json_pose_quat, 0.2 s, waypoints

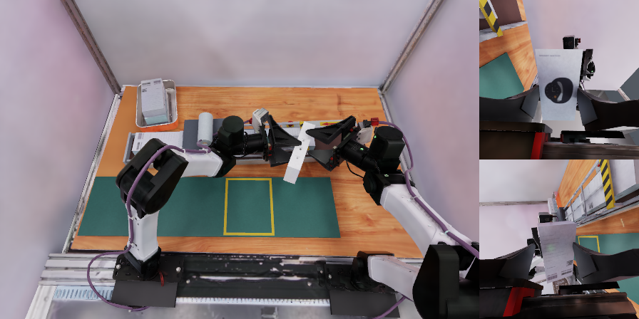R 327 -157 216, 70 66 -25, -12 -24 -96, 85. L 309 -107 201, 17 -98 -2, 3 -2 100, 79. Camera -111 20 855, 50 4 -86, 5 -100 -2
{"right": {"position": [0.327, -0.157, 0.216], "rotation": [0.550, -0.740, 0.281, -0.266], "gripper": 0.085}, "left": {"position": [0.309, -0.107, 0.201], "rotation": [0.698, 0.711, 0.070, 0.052], "gripper": 0.079}}

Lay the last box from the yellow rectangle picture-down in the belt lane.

{"right": {"position": [0.333, -0.159, 0.198], "rotation": [0.555, -0.728, 0.293, -0.276], "gripper": 0.086}, "left": {"position": [0.309, -0.107, 0.202], "rotation": [0.697, 0.711, 0.074, 0.053], "gripper": 0.067}}
